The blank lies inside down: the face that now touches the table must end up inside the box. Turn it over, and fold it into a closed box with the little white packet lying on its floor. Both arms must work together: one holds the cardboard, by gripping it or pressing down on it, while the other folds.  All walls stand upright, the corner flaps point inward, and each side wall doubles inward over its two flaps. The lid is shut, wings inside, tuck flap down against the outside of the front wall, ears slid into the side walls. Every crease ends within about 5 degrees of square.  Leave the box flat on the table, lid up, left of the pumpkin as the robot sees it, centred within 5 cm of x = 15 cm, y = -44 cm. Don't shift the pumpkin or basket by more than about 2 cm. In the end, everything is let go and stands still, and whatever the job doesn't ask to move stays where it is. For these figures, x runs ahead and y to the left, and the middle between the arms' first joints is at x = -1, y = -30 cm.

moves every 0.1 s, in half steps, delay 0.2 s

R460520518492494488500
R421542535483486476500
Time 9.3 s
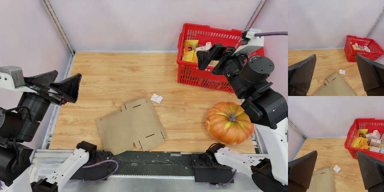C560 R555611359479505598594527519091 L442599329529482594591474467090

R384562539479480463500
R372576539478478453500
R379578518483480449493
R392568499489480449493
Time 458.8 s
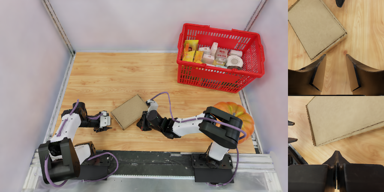C560 R487728338435558550576558531000 L454720335581556518506523403048

L486510583459520535521
L490506602470518531528
L494502608484514527514
L495518567492508520510
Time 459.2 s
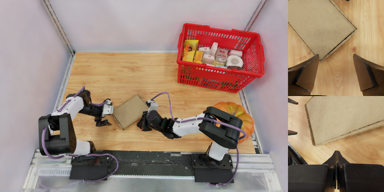C560 R487728338435558550576558531000 L454721350575567500493507401081

L495536529496502514500
L495560491491498511500
L501574483491498510500
R498496501 L507574477488498508500
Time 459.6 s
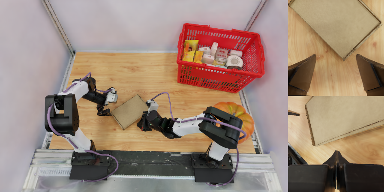C560 R487728338435558549576558531000 L454724360571570497490506401090

R495492504501502504500 L509564478488498508500
R484504503501500502500 L512540485494500506500
R472516505500498500500 L515524489498500507500
R468518511 L513518487498500507500
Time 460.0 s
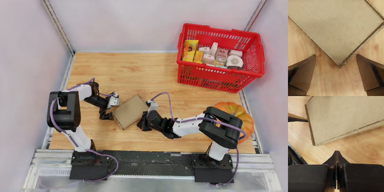C560 R487728338435558550576558531000 L456732357570571493490500401090

R466510518500500500500 L513514483496500506500
R466488518504500505500 L506510487497500505500
R469476515505500509500 L501506491497500505500
R477480512504500507500 L499506490497500505500
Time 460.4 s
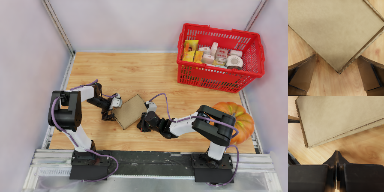C560 R485733338437561548577556530000 L458733356570571492489500401090

R482486508 L499506490497500505500
R482486508 L497506491497500505500
R482486508 L497506491497500505500
R484486508 L497506491
R487490506 L497506491
